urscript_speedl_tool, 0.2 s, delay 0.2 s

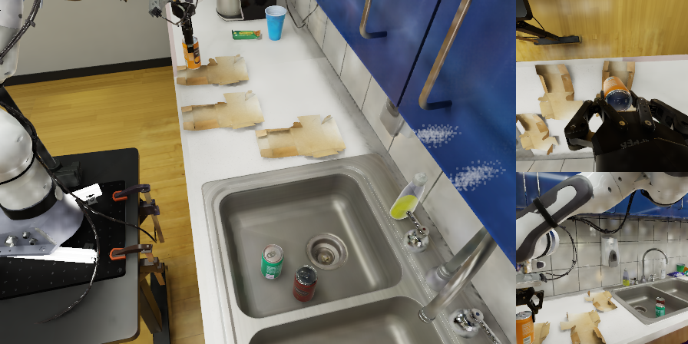R -238 640 1113, 1 100 0, -20 0 98, 58. Camera 789, 0 77 64, 100 0 0

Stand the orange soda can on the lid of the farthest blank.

speedl(in_tool([0.005, 0.026, 0.013, 0.01, 0.01, 0.02]), a=5)
rq_move(203)
